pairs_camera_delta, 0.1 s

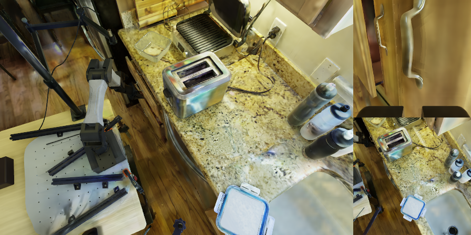R -225 -133 1298, 58 8 81, 66 -63 -41, 0. Camera 826, 0 -46 -89

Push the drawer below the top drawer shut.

position x=+7 y=-7 z=+1 rotation rx=+0.3 ry=+0.0 rz=-0.3
